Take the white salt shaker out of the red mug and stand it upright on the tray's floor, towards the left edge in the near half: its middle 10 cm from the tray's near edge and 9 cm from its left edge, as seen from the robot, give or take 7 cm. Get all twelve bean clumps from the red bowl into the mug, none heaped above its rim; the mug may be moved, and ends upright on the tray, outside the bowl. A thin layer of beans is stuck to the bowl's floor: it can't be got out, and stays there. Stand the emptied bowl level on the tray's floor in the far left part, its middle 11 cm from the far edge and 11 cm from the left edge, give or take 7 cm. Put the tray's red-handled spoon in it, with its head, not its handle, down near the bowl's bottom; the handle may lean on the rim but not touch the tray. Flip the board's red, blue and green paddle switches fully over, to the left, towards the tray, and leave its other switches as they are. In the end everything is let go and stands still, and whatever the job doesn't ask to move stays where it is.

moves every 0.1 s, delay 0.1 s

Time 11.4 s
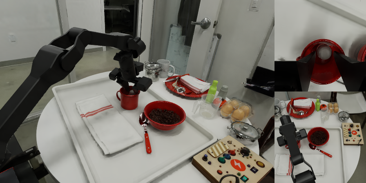C530 R505595416517595525583500444040

R500503501500500500479
R500501500500500500479
R500500499500500500489
R500500500500500500492
R498478499503500498492
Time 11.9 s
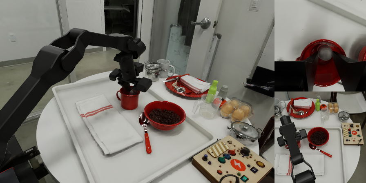C530 R505595417517595525583500444028

R497456499505500497492
R497443498506500496490
R498442498507500496490
R489451500506501496490
R479460503505501497490
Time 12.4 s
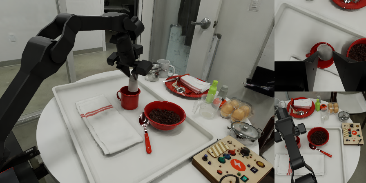C530 R504574417522592533583500444028

R484478503
R494493501
R502500499
hold
hold
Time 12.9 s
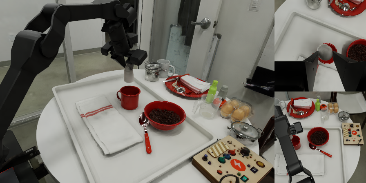C530 R499566418524590536582501443027

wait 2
R487506507499496500490
R454519524497488501490
R410537538494478502490
R378549540492471503490
R369552528492470503490
